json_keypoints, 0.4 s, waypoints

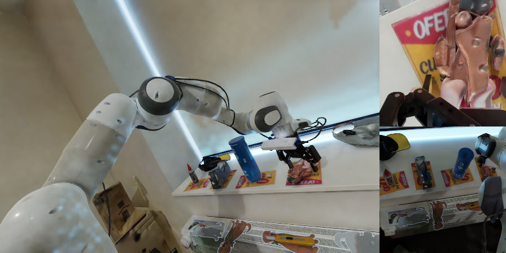R 696 -202 6, 0 0 -100, 26 97 0, 88. Camera 44 -459 400, 64 77 -4, 67 -59 -45
{"arm": {"points": [696.2, -201.3, 125.8, 682.4, -253.6, 5.9, 710.3, -149.6, 5.7]}}

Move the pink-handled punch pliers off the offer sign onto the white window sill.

{"arm": {"points": [694.3, -200.4, 127.3, 685.3, -233.1, 7.3, 702.7, -167.8, 7.3]}}
